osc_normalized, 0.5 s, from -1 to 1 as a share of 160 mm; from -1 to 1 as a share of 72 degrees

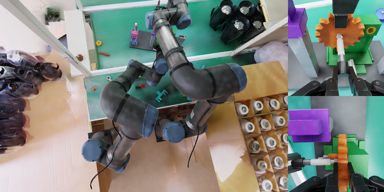R 683 -335 153, 0 0 -100, 95 -32 0, 15. L 595 -306 115, 73 -28 -62, -34 -94 2, 19. Camera 140 -14 994, 13 -11 -99, -18 -98 8

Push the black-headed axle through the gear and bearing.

[0.012, -0.002, -0.002, 0.004, 0.001, 0.004, 0.99, -0.002, 0.002, -0.014, 0.002, 0.012, -0.004, 1.00]
